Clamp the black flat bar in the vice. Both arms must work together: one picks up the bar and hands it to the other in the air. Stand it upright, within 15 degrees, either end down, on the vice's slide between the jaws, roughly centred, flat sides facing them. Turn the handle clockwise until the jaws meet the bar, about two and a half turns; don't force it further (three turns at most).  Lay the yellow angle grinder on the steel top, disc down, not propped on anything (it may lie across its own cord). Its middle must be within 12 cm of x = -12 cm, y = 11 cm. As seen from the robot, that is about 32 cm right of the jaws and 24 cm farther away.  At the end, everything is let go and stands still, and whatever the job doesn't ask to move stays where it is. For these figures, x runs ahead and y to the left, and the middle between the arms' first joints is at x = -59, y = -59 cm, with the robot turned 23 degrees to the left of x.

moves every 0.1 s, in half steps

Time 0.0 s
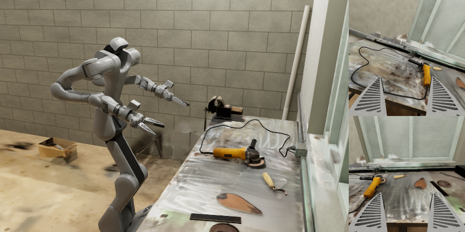C520 R477661635589535470467502406119e331621708 L520663755587538468479470407119e363622797

L524508483503506501491
L547516466507512502491
L540508470504510501495e567572544
L545506471504512501500e579568548
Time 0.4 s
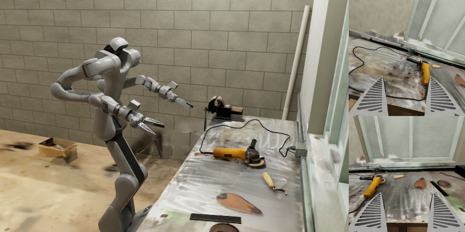C520 R477661635589535470467502406119e331621708 L526666751584540465474473407109e373634801

L552516462510516503500
L564514453509516501500
L542502470504510499500
L540506470504508501500
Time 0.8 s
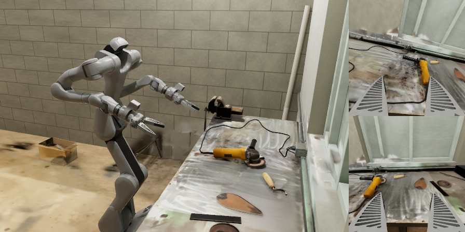C520 R477661635589535470467502406119e331621708 L536670744581544460467477409109e391647805

L547518459508510504500
L556516450508512504500e615550507
L538506469504508501500e574526509
L534508466504506501500
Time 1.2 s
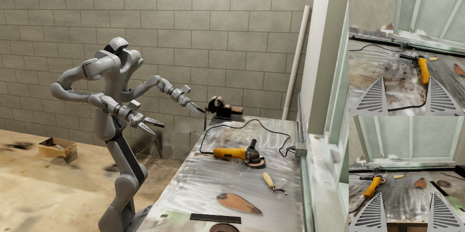C520 R477661635589535470467502406119e331621708 L544673737577547457462480410109e407654805

L540520453506506504500
L550522450508506504500
L536508470506502500500
L533510469507502502500
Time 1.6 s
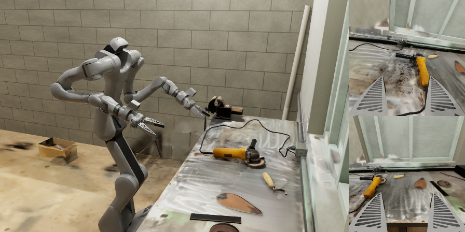C520 R477661635589535470467502406119e331621708 L551677728574551456459483410109e421658802

L537522457508502504500e574512482
L545522448508502504500e583510476
L531512468
L530510466505500502500
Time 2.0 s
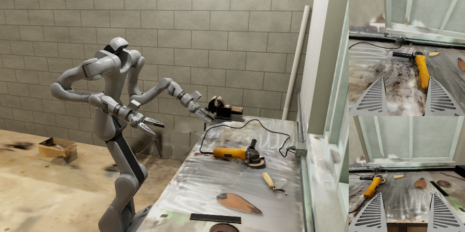C520 R477661635589535470467502406119e331621708 L557681720573554458459486410109e433660797

L533522452508500504500
L541522443508500505500
L528510466
L529510464503498503500e545496477
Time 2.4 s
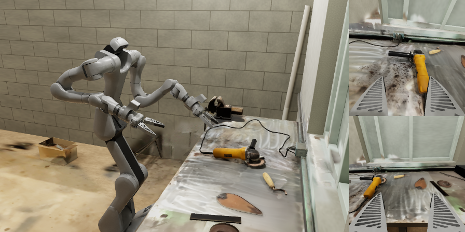C520 R477661635589535470467502406119e331621708 L563685711571559461459489409109e444661789

L533522452506498504500e553494470
L540520441507500502500
L529506462
L529508464503498501500
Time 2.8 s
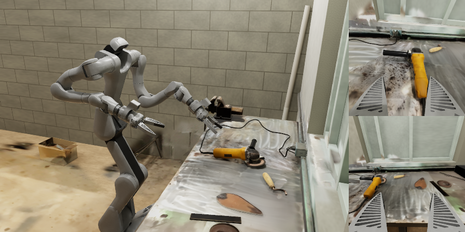C520 R477661635589535470467502406119e331621708 L569690702570562464460492409109e452659783

L536518453506496504500
L539518439506498504500
L528506460
L528508460504498501500
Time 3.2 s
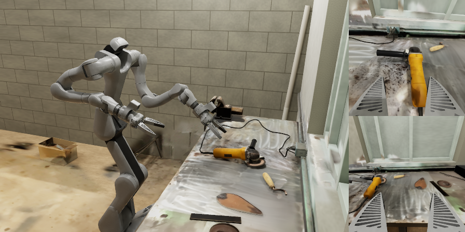C520 R477661635589535470467502406119e331621708 L574694694568565467461495408109e460657775

L535518451508496504500
L536516442506498504500e557470458
L527504458e544476480
L525504470502498499500
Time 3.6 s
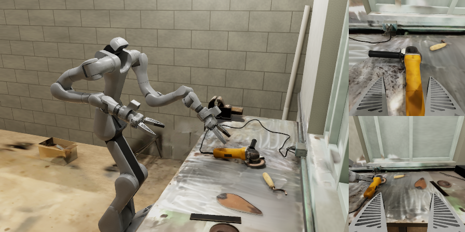C520 R477661635589535470467502406119e331621708 L579698685567568471463497407109e468652768

L523508470504498501500
L520506467
L518502474503498501500
L514502480
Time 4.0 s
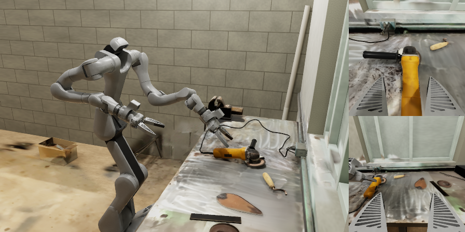C520 R477661635589535470467502406119e331621708 L582701680566570473463499407109e473649763

L513498483e525484497
L512498487e524484502
L515500495502500499500
L509500490
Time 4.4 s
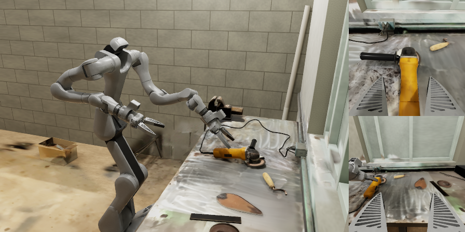C520 R477661635589535470467502406119e331621708 L584701678566570474464500407109e476647763

L506500487502500499500
L505500485
L507498491
L505496496e511492502
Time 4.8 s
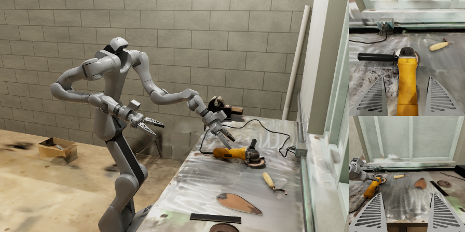C520 R477661635589535470467502406119e331621708 L585702676566571474463500407109e477645761

L503496497e510494503
L505498502
hold
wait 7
L517518489
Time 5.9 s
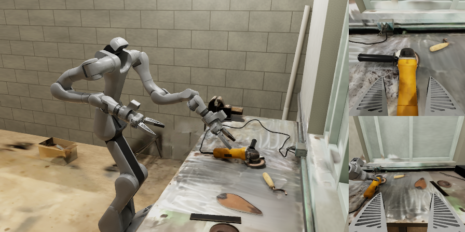C520 R477661635589535470467502406119e331621708 L586703676566570474464500407109e479644762

L536538483
L545542484
L542534487501500502500
L536524489
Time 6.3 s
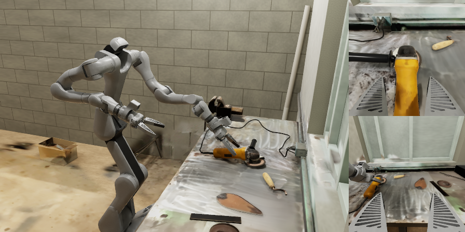C520 R477661635589535470467502406119e331621708 L593711673565572474463500407109e485638759

L523508492
L516506492
L516512490
L516512492
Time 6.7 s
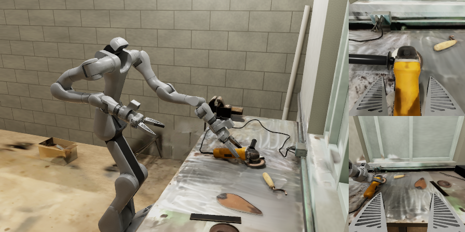C520 R477661635589535470467502406119e331621708 L597714671565572474464500407109e488634757

L514508493
L511506494
L508504493
L508504493
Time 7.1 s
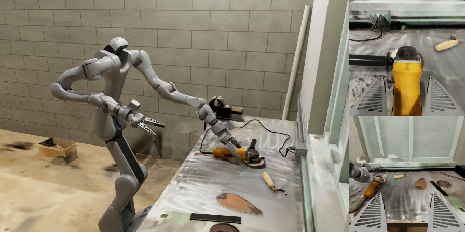C520 R477661635589535470467502406119e331621708 L598716671565572474464500407109e490631755

L508504493
L509504495
L507502495
L503500497
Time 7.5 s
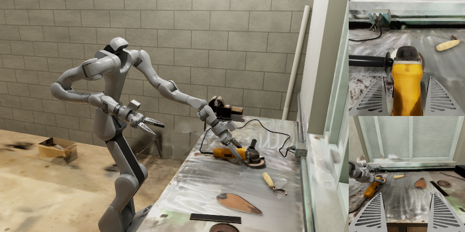C520 R477661635589535470467502406119e331621708 L600717670565571474464500407109e492628753

L501498496
hold
hold
L499498498500500500460
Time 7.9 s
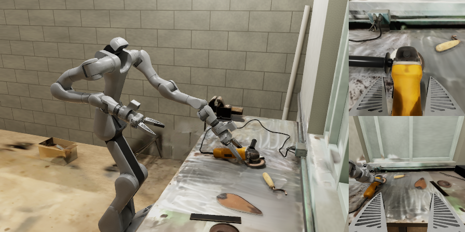C520 R477661635589535470467502406119e331621708 L600717670565571474464500407100e492628753

L499500498500500500460
L500500500500500500460
L500500500500500500460
L500500500500500500460
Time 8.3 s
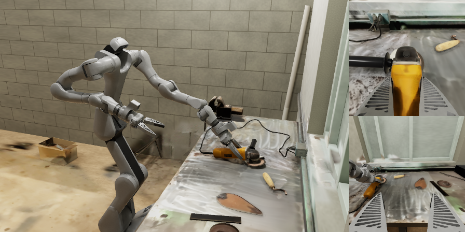C520 R477661635589535470467502406119e331621708 L600717670565571474463500407072e492628753

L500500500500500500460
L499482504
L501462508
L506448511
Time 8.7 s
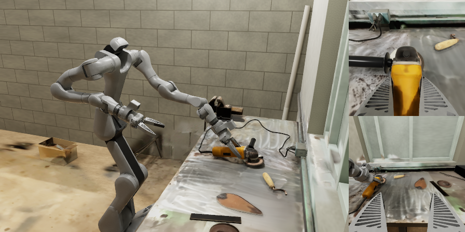C520 R477661635589535470467502406119e331621708 L598714671564573475463500407072e491630754

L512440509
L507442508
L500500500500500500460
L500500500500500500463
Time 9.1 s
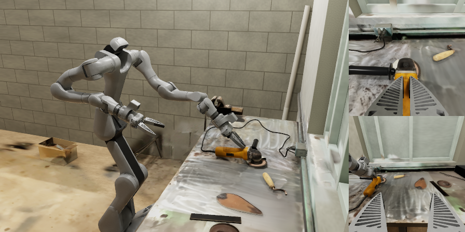C520 R477661635589535470467502406119e331621708 L602703670568569474463501407007e490632756

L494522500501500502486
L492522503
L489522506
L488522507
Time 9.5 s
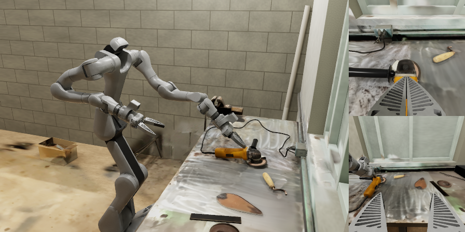C520 R477661635589535470467502406119e331621708 L603703670569568474464500407000e491631756

L488522507
L488522507
L488522507502500506540
L488522507502500506540
L500500500500500500540
L500500500500500500540
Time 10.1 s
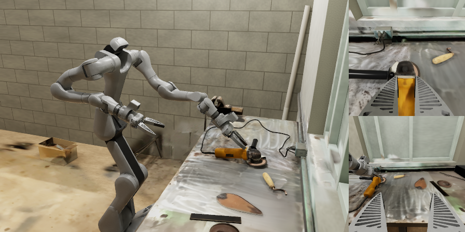C520 R477661635589535470467502406119e331621708 L603702669569567473464500407051e491631756

L500500500500500500540
L500498500500500500540
L500498500500500500534
L500500500500500500520
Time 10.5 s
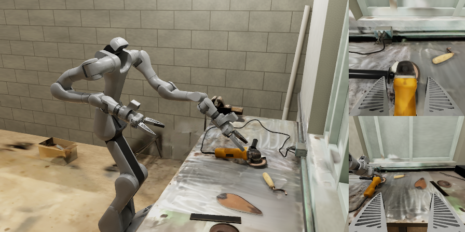C520 R477661635589535470467502406119e331621708 L603702669569567473464500407105e491631756

L500500500500500500508
hold
hold
hold
L486512507
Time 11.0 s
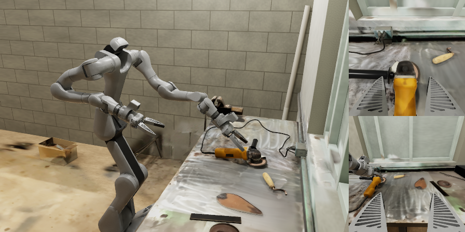C520 R477661635589535470467502406119e331621708 L603701669569567473464500407109e490632756

L471526515501500504500
L461546523505500507500
L463548520502498506500
L481546511
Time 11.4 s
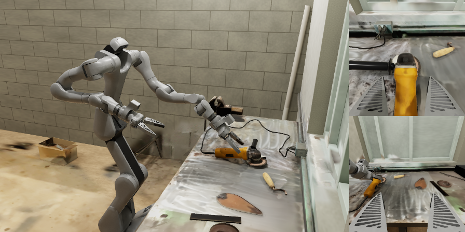C520 R477661635589535470467502406119e331621708 L598707672568568474464500407109e487636758

L495546504
L503528501
L512516498
L514514493501500502500
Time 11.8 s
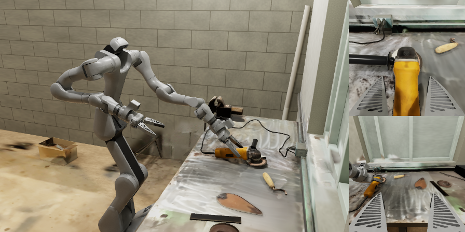C520 R477661635589535470467502406119e331621708 L598714672567569474464500407109e488635757

L514512493
L511502494
L509502497
L508506497
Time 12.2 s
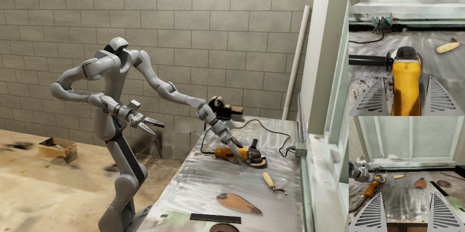C520 R477661635589535470467502406119e331621708 L600715671567570475464500407109e490631755

L509508497
L509508495
L509506495
L507504495
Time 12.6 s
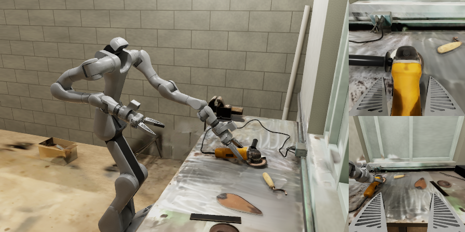C520 R477661635589535470467502406119e331621708 L602717671567570475464500407109e492628753

L506502498
hold
hold
hold
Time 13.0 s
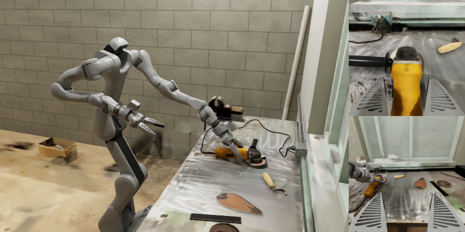C520 R477661635589535470467502406119e331621708 L602717671567570475464500407109e492627753

hold
L501502497500500500460
L503502497500500500460
L501500497500500500460
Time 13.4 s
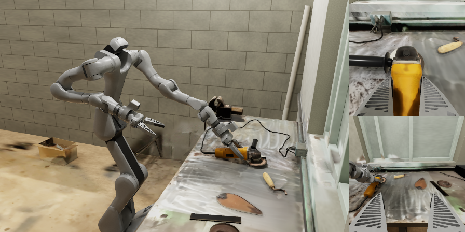C520 R477661635589535470467502406119e331621708 L602717670567570475464500407074e493627752

L501500497499500498460
L500498500499500498460
L500500500500500500460
L500500500
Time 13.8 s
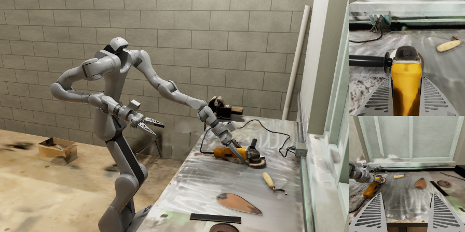C520 R477661635589535470467502406119e331621708 L601717671567570475464501407074e491629753

L499494503
L499492504
L496482508
L496488508e491516512
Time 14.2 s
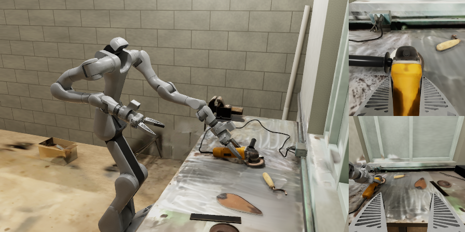C520 R477661635589535470467502406119e331621708 L599717672566571474463501407074e490632755

L503490503
L508488499
L508488499
L508488497
L508478499
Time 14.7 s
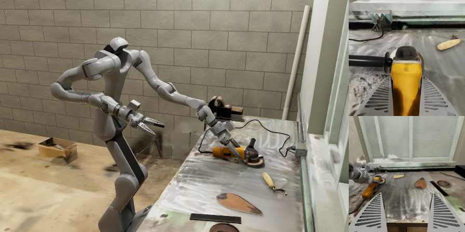C520 R477661635589535470467502406119e331621708 L599717672566570475464501407074e489633756

L508470499
L506462504
L504458511
L505452515
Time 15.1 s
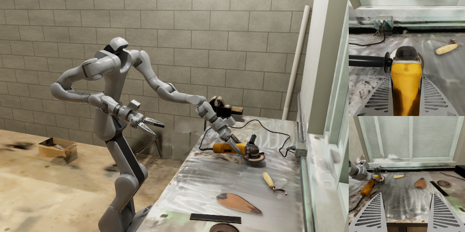C520 R477661635589535470467502406119e331621708 L599709673567570474464500407074e489634758

L504452516
L503470509
L503488503
hold
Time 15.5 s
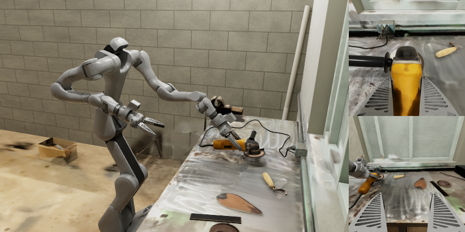C520 R477661635589535470467502406119e331621708 L600705675567570474464501407074e489635760

L503496501
L503496501
L503496501
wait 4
L508500529501492502490
L515500558501486502490
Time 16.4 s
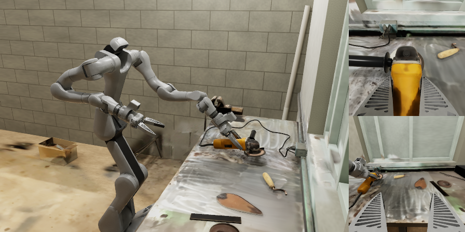C520 R477661635589535470467502406119e331621708 L601704679567570477467500406074e488636760

L513500546502490499490
L509502543502490499490
L512502555500486500490
L514500561500484500490
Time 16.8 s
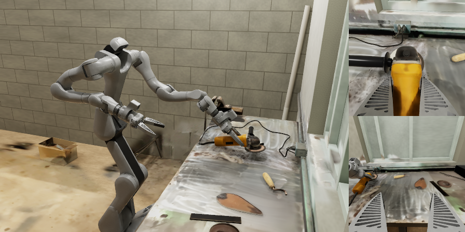C520 R477661635589535470467502406119e331621708 L604704690570570484477501403074e487638763

L511502560500486500490
L513502564500484500490
L514502561503486501490
L513502559501486502490
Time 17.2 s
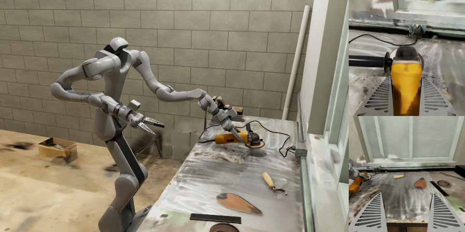C520 R477661635589535470467502406119e331621708 L607704702570570491487501401074e485640766

L514500563500484500490
L516500560502486499490
L516500560500486500490
L520496565499484498490
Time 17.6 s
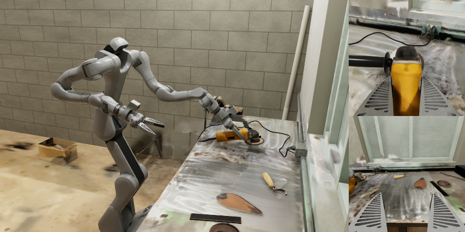C520 R477661635589535470467502406119e331621708 L610704715570571499497500400074e485641767

L516496562501484497490
L517498560499484498490
L520496565500482500490
L518496562502484499490e498502494
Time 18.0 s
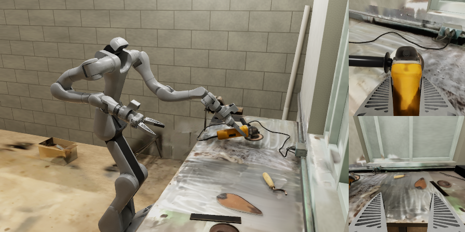C520 R477661635589535470467502406119e331621708 L613704728570571507510501400074e484642769

L517496558502486499490e497502492
L518496555499486498490
L516496550500488500490
L520492561502484499490
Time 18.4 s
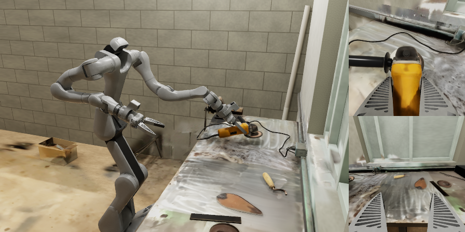C520 R477661635589535470467502406119e331621708 L616705739569571514519500402074e484642769

L523492570501482497490
L521492565501484497490
L521496563502486499490
L522498566502484499490e511490494
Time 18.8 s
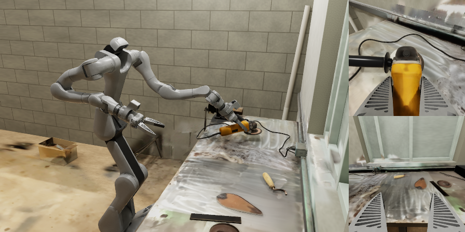C520 R477661635589535470467502406119e331621708 L619705753566572522531501405074e486640770

L519496557501486497490e507492491
L515508529501492497490
L512524510499496498490
L509520518
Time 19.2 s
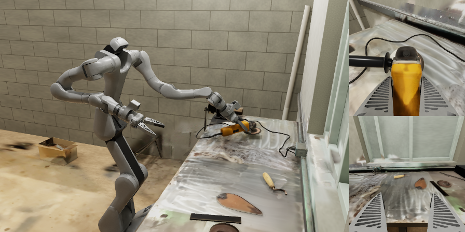C520 R477661635589535470467502406119e331621708 L620709759565571526536500407074e488639770

L508514516
L506516506
L505516502
L505512502
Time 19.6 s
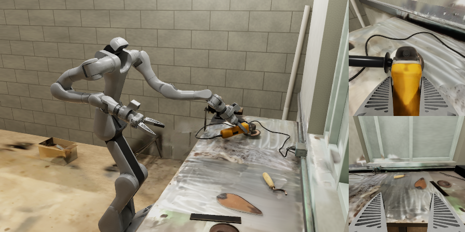C520 R477661635589535470467502406119e331621708 L621713760565571526537500407074e488639771

L507502502
L507500502
L508500504
L507502502
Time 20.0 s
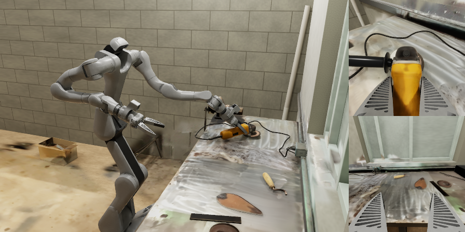C520 R477661635589535470467502406119e331621708 L621715760565571526537500407074e488639771

L507502502
L507502502
L507500502
L507496502
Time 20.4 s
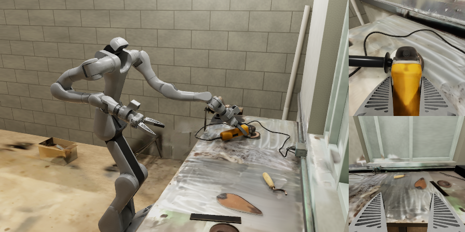C520 R477661635589535470467502406119e331621708 L620717760565572526537500407074e488638771

L507494502
L508492504
L507492502
L507492502e501498491
L507492502
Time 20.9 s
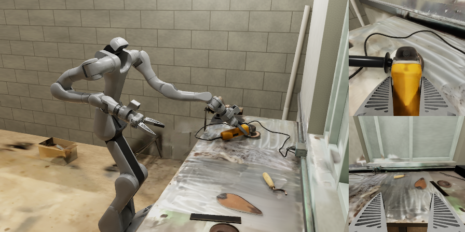C520 R477661635589535470467502406119e331621708 L621716761565571527537501407074e488638770

L503496497
hold
hold
hold
hold
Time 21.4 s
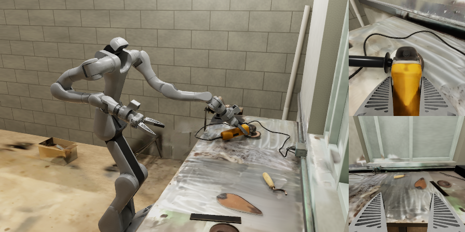C520 R477661635589535470467502406119e331621708 L621716760566571526537501407074e488638770

hold
hold
hold
hold
hold
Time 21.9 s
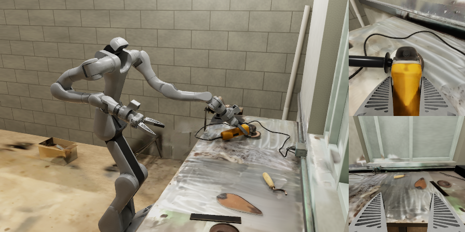C520 R477661635589535470467502406119e331622708 L621716761566571527537501407074e488638770

R508514476501500504460 L500500500500500500514
R518528449502498506460 L500500500500500500513
R516518462501498504460 L500500500500500500512
R519518463501498504483 L490516495
